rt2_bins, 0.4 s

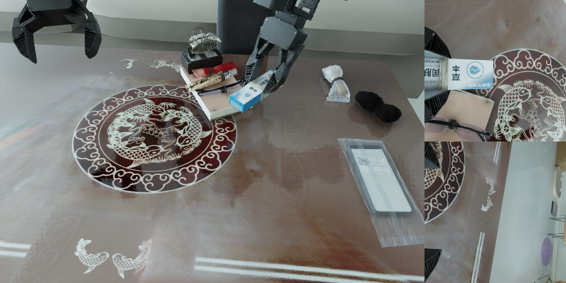R 472 -337 191, 78 23 -58, 28 -96 0, 94. L 351 40 90, 35 -31 -88, -65 -76 1, 41. Camera 893 -14 493, -66 -7 -75, -11 99 1

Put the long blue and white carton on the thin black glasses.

0 128 128 128 128 128 128 0 122 85 128 129 128 70 156
